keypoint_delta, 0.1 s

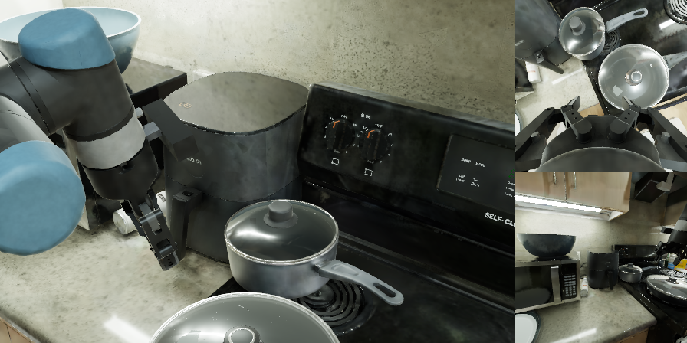R -129 419 587, 18 96 23, 49 12 -86, 85. Camera 700, 0 48 88, 100 0 0

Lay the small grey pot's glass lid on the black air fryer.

R538519535506487519527491534
